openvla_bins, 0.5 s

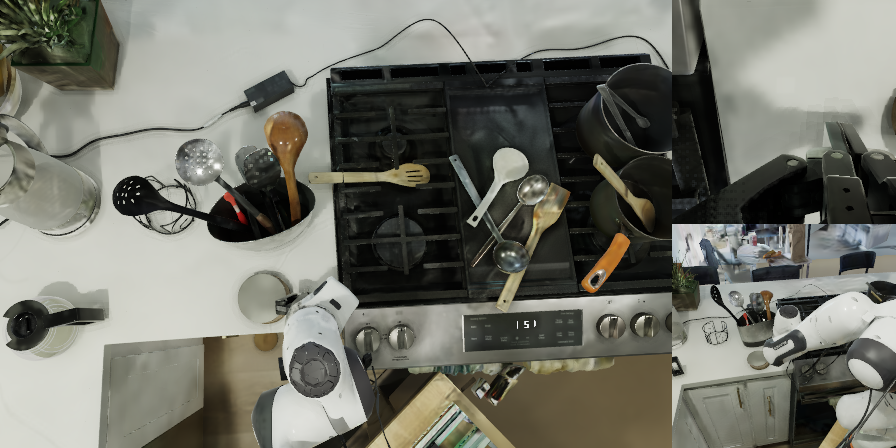R -59 146 898, -8 -13 99, -100 4 -8, 0. Camera 942, 0 -22 -98

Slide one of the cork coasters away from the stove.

128 129 128 127 128 128 1
